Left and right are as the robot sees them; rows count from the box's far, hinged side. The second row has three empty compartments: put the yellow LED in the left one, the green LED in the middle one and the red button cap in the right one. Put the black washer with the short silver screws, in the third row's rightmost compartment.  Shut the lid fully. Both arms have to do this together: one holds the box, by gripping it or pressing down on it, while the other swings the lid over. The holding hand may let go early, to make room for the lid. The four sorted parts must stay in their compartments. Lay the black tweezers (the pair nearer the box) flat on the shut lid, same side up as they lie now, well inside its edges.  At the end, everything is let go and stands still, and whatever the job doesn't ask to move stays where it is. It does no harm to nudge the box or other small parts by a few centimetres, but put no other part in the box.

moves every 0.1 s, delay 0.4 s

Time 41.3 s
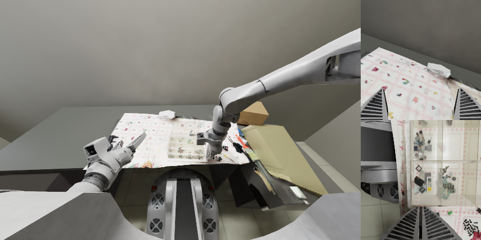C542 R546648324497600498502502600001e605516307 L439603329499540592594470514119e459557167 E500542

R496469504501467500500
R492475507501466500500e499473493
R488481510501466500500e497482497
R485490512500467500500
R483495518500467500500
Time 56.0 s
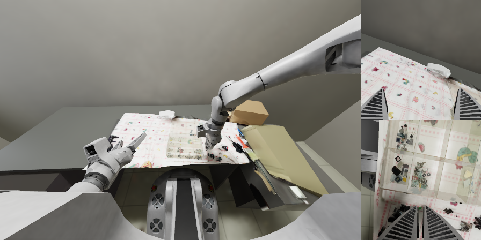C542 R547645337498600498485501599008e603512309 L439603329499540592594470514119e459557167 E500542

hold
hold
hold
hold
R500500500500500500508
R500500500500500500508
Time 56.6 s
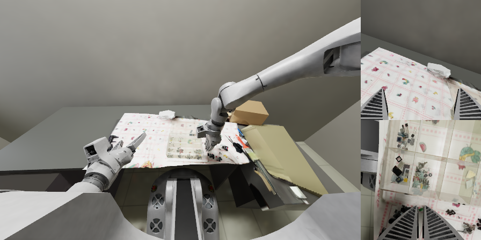C542 R547646337498600498485502599008e603513309 L439603329499540592594470514119e459557167 E500542

R500500500500500500505
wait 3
R500501500
R500503500
R500504500
R500504500
R500504500
R499505500
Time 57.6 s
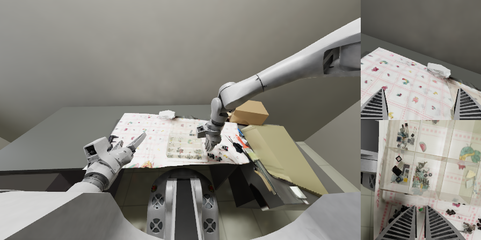C542 R547646337498600498485502599015e603513309 L439603329499540592594470514119e459557167 E500542

R499504499
R499502499
hold
hold
hold
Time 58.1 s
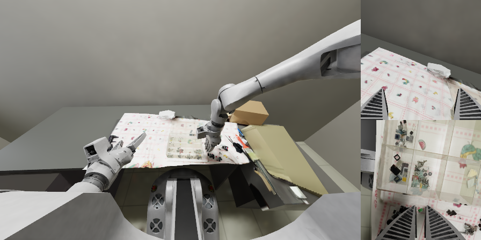C542 R548648337498600498486502599015e603514309 L439603329499540592594470514119e459557167 E500542

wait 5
R501501500500500500495
R500501500500500500495
R500501500500500500495
R500501500500500500495
R500501500500500500495
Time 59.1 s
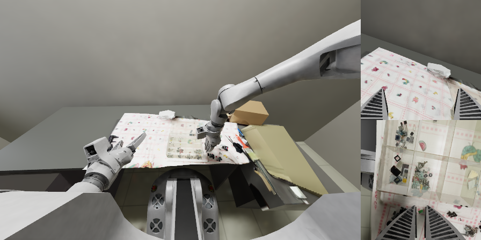C542 R547648337498600498485502599014e603515309 L439603329499540592594470514119e459557167 E500542

R500500500500500500495
R500500500500500500495
R500501500500500500495
R500496500500500500509
R500491500
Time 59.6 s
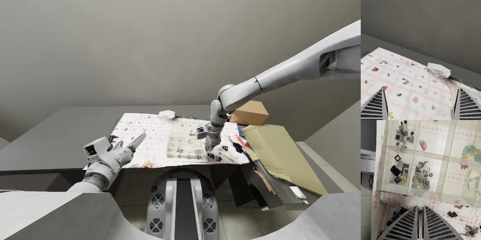C542 R547649337498600498485502599007e603515309 L439603329499540592594470514119e459557167 E500542

R500492500
R500496500
R501498499
R501498498
R500498499
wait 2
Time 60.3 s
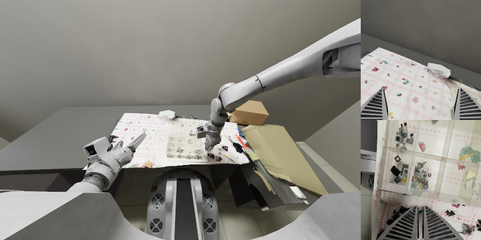C542 R547647337498600498485501599007e603513309 L439603329499540592594470514119e459557167 E500542

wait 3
R498489500500496500500
R497479501500492500500
R491469506501481500500
R486463508501472500500
R478469511501469500500
R474478513501469500500
R467491515501468500500e480499511
R461499517500467500500e475509516
R459504514499468500500
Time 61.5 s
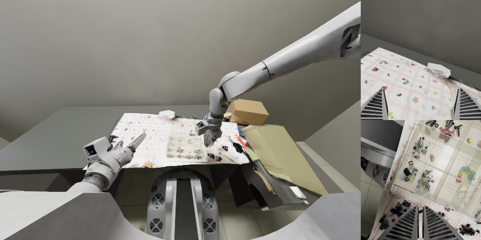C542 R543634339499600497458502591007e601503308 L439603329499540592594470514119e459557167 E500542

R461506512499469500500
R469508509499475500500
R478511505499481500500
R488521502500490500500
R494530500500496500500
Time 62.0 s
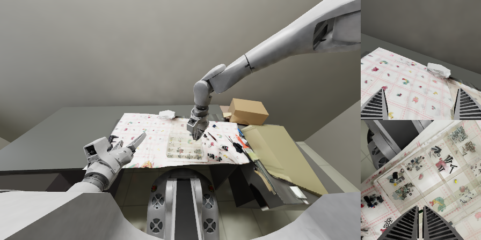C542 R525630348500600498416501554007e590502314 L439603329499540592594470514119e459557167 E500542

R498531499e497526505
R502528500e499525503
R501516499
R501507500
R500503502
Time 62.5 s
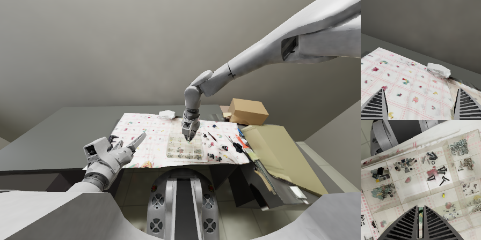C542 R517637351500600498406501534007e582508318 L439603329499540592594470514119e459557167 E500542

R500503502
R500502502
hold
hold
hold
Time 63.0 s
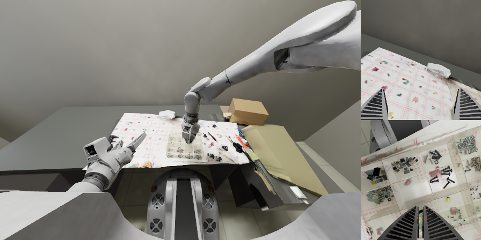C542 R517643350501600497406502535007e582513318 L439603329499540592594470514119e459557167 E500542

hold
hold
R500501500500500500514
R500501500500500500506
hold
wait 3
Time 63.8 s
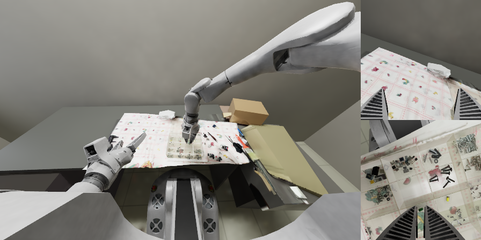C542 R517643351501600498406501534014e582514318 L439603329499540592594470514119e459557167 E500542

hold
R500487500
R500475500
R502468498
R505469496500498500500
R515479491500489500500
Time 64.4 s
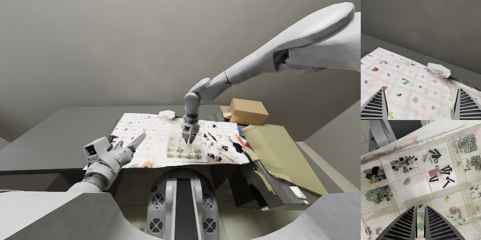C542 R517643351501600498406501534013e582513318 L439603329499540592594470514119e459557167 E500542

R523488486499482500500
R537494479499475500500e534493485
R545494475499470501500e541494480
R549500471499468501500
R547503472499468500500
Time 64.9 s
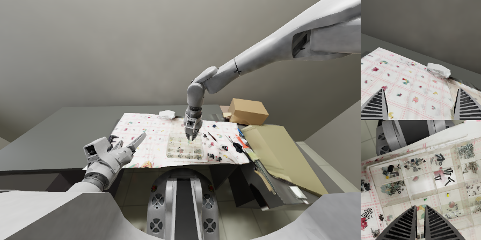C542 R521632349501600498403502525013e587506315 L439603329499540592594470514119e459557167 E500542

R544510472499468500500
R543517474499468500500
R538518475498473500500e527516481
R532516477498477500500e524518482
R519517481498485501500
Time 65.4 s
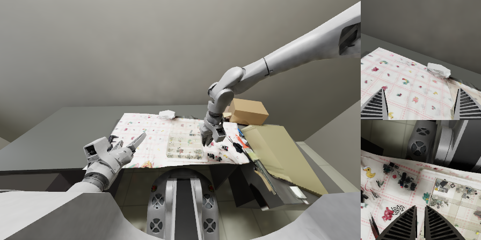C542 R542633340503600500404502471013e604504307 L439603329499540592594470514119e459557167 E500542

R510518486498493501500
R505516491498497500500
R502513493
R501507497
R500503499
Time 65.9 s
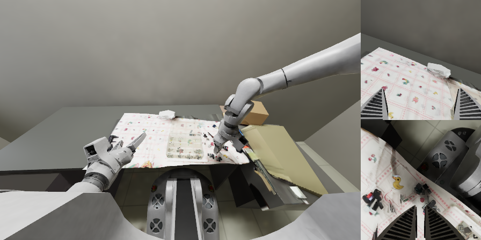C542 R556642332502600501423503436013e614509299 L439603329499540592594470514119e459557167 E500542

hold
hold
hold
R501500501500507500500
R501499502500514500500
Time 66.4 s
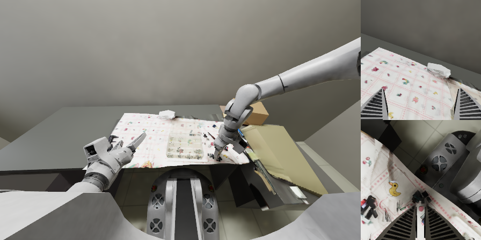C542 R557646330503600500424502435013e614512299 L439603329499540592594470514119e459557167 E500542

R503499503500523500500
R503499505500529500500
R503499507500532500500
R504499507500533500500
R504501505500533499500
R503502503500533500500e511516488
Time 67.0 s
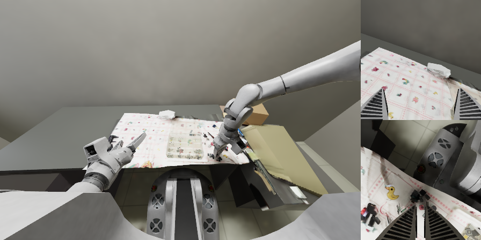C542 R558646331502600499411501454013e616513298 L439603329499540592594470514119e459557167 E500542

R502502502499529500500e510517488
R501502500499526501500
R500503499499518500500
R500501499499513500500
R499500498499507500500
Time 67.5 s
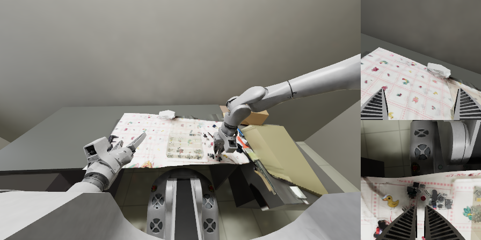C542 R561645335502600499400502509013e620516294 L439603329499540592594470514119e459557167 E500542

R499500497
R498499497
R498499497
R498499497
R498499497
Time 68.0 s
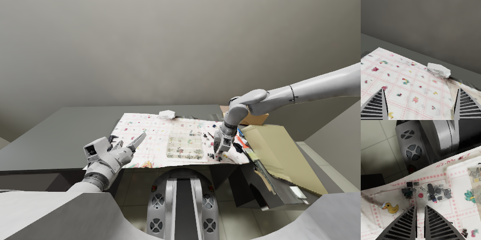C542 R562646335501600498406502533013e621520292 L439603329499540592594470514119e459557167 E500542

R499500498
hold
hold
hold
R500502500
R500504500
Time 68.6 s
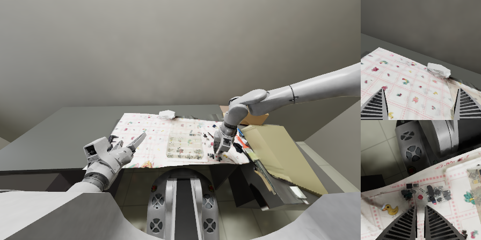C542 R561646335501600497406502533013e621520292 L439603329499540592594470514119e459557167 E500542

R500505501
R500505502
R501503503
R501503503
R500502501
R500501498
R499501496
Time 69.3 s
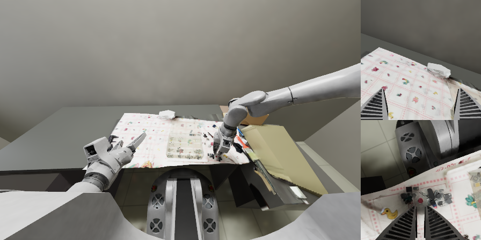C542 R561648333501600496406502534013e621521292 L439603329499540592594470514119e459557167 E500542

R500501495
R502501497
R502500497
R502500497
R501500497
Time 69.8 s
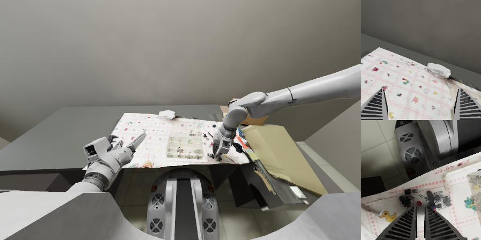C542 R560648332501600497406502534013e621521292 L439603329499540592594470514119e459557167 E500542

R502500498
R502500500
R502500502
R502500503
R502500502
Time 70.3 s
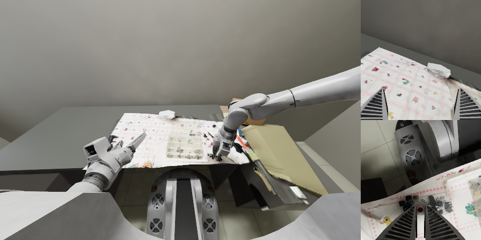C542 R560648330501600497406502534013e622521291 L439603329499540592594470514119e459557167 E500542

R502500502
R502500502
hold
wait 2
R501500500500500500495
R500501500500500500495
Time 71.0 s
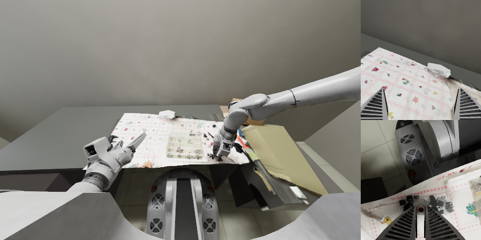C542 R560648330501600497406502533013e622521291 L439603329499540592594470514119e459557167 E500542

R500501500500500500495
R500501500500500500495
R500500500500500500495
R500500500500500500495
R500501500500500500509
hold
R500494500
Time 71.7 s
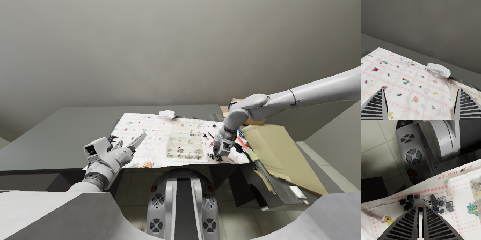C542 R560648330501600497406502533007e622521291 L439603329499540592594470514119e459557167 E500542

R500488500
R499490499
R498495499
R498498498
R498498498
R498498498
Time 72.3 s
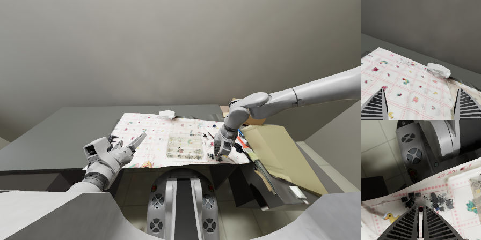C542 R561646331502600498406502533007e622520290 L439603329499540592594470514119e459557167 E500542

R499498498
hold
hold
hold
hold
hold
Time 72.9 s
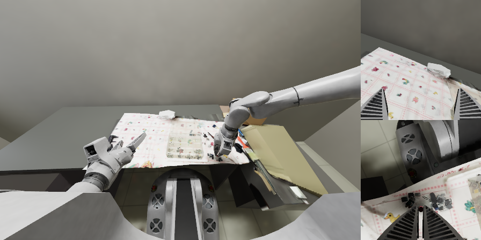C542 R561646330501600498406502533007e622520290 L439603329499540592594470514119e458558168 E500542

R497492502 L503503507498502497460
R494483504500499500500 L505507515495504495460
R483475513501496501500 L511508528492507491460e477570549
R474472520501494500500 L513508537491509488460e475588580
R467474527501492500500 L517507543491511487469e460584599
R464476529501491500500 L518508547490512486492e429558596
R462487529500492499500 L517511547488513486500e407532589
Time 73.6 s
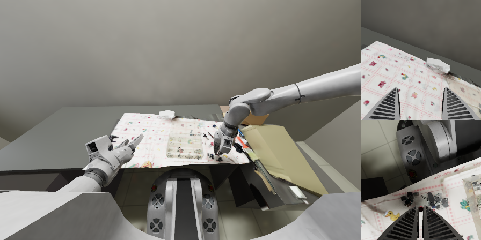C542 R558641331501600497405502532007e621518291 L440607332504546589593466513071e456566174 E500542

R460498529500492499500 L515517547486514486500e397514590
R465507523500493499500 L514521549483516485500e393497593
R472511517499494500500 L512523550481516484500e396482595
R483521509499497500500 L508524550481514484500e410471593
R491529503 L503524546483511487500e432465584
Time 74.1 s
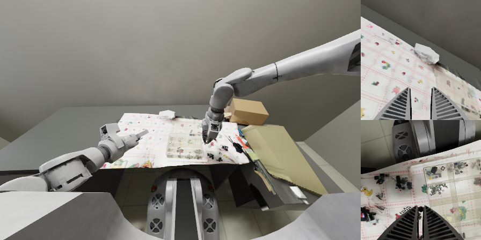C542 R541630344501600498402501520007e609513304 L448613346525554580586450507035e437590204 E500542

R497530501 L502520540487509489500
R500527501 L511516535489509488500
R501516501 L516515533489509488500e486469572
R501508501 L517514534489509488500e492463577
R501504502 L506513533490507491500
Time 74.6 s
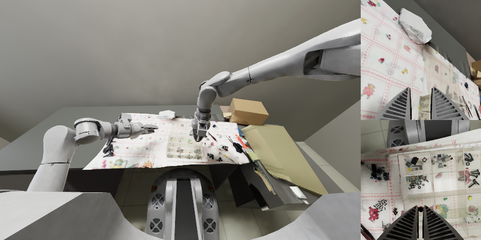C542 R530637350501600498401501514007e598518312 L459626365557562554571430505035e403584240 E500542

R501503502 L508506531492506490500
R501503502 L505500527495504492500
R501503502 L502498523496503494500e513457555
R501503501 L499493517499501497500
R501501501 L494489516
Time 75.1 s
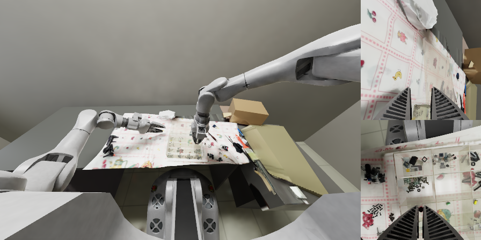C542 R530642350501600497401501514007e597521313 L469638377577557530557418510035e399569274 E500542

L497496506
L498499503
L499500502
L499501501
hold
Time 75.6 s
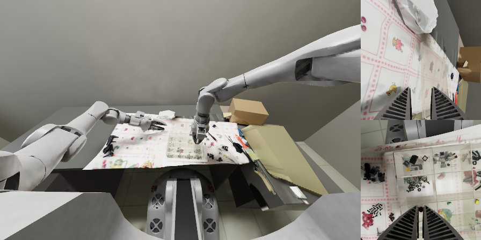C542 R530642350501600498401502514007e597521313 L471639383582553524551415512035e402556292 E500542

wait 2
R500500500500500500514 L501501500
R500500500500500500510 L502502501
R500488500500500500505 L504502501
R500475500 L505503501
R499472497499503501500 L505504501e501493506
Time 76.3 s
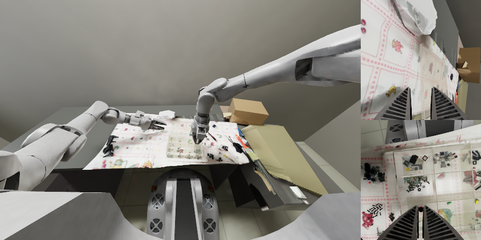C542 R531642351501600498401502514009e597521313 L471639383581553524551415512035e403556292 E500542

R498475494499505503500 L506506501e501492507
R500484490497515505500 L501500507
R501490487494523507500 L505500506
R502495484493527509500 L508503503
R502496482493529510500 L509504503
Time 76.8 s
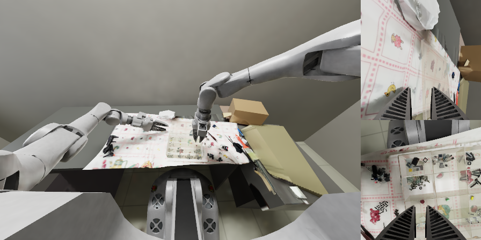C542 R531635350501600497401501517017e599518311 L474641382582553523551415512035e403556293 E500542

R503497480493530509500 L509503502e504495507
R504498480493530509500 L509503502e503495507
R504497480493529510500 L505498506
R504497480492530510500 L508498504
R504497481492530509500 L511499501
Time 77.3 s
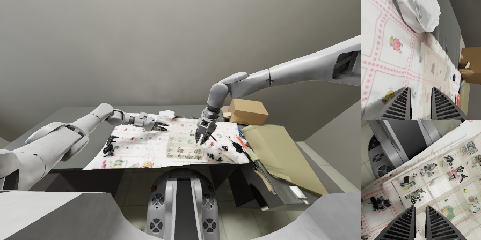C542 R533633341484598490417493556017e611519303 L477643384581553524551415512035e404555295 E500542

R504497481492530509500 L512499500
R503497480492529510500e523519453 L511499499
R503498480493529509500e520520450 L511499499e501499502
R503499481493524508500 L510499499e501497503
R502499483494520507500 L506497503
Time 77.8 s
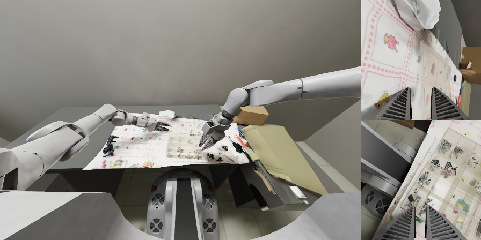C542 R535633331464593491458492590017e624524286 L480644385581553525552415512035e405555296 E500542

R499501490497513505500 L506496503
R496505492497508503500 L507498501
R493508495498503501500 L506499500
R493510496 L506499500
R492513496 L505498500
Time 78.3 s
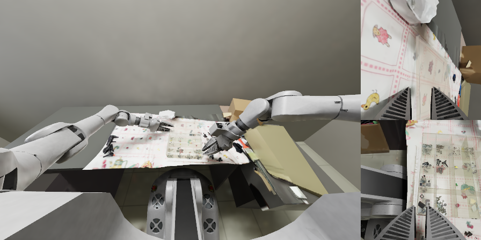C542 R536632323450586500499499600017e632531267 L484644384581553524552415512035e405555295 E500542

R490515497 L505498500
R487516497 L504498500e500495503
R486518497e495497518 L503498500e500494504
R490511496e497496512 L499494504
R495500501 L500495503
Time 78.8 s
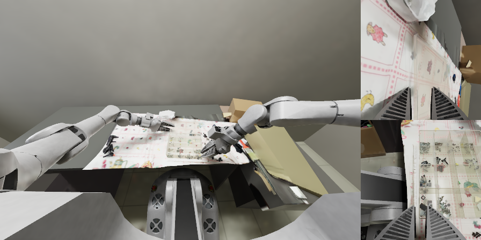C542 R534637322449586502504500600017e632532268 L486644384581553524552415512035e405555295 E500542

R497496502 L501497501
R497497500
R497498500
R497498500
R498498500
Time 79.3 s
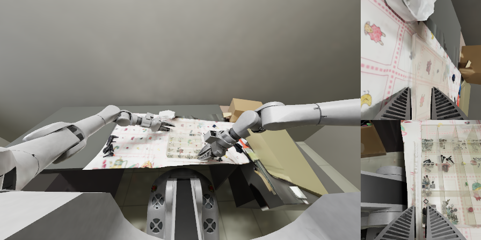C542 R531643321449586501503501600017e630532273 L486644385581553525552415512035e405554296 E500542

hold
hold
hold
hold
R500500500500500501495 L500500501500501500495
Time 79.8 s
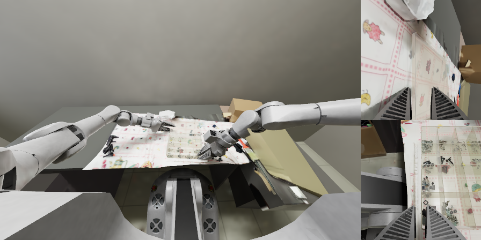C542 R530642321449586501503501600017e630532273 L487644384581553524552415512035e405554296 E500542

R500500500500500501495 L500500500500501500495
R501501500500500500495 L501500500500500501495
R501501500500500499495
R501501500500500499495
R500500500500500500495
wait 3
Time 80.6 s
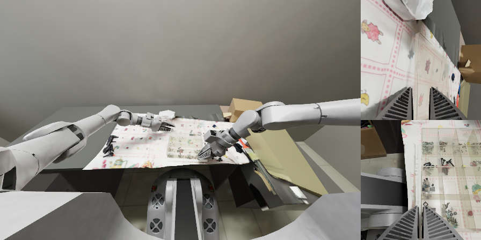C542 R530642321448586501503501600004e630532273 L487644384581553524552415512029e405554296 E500542

R499500500500500500507 L497500502505503502500
L495498505509506503500
L494491508514510504500
L494486510518511505500
L496480509521512506500
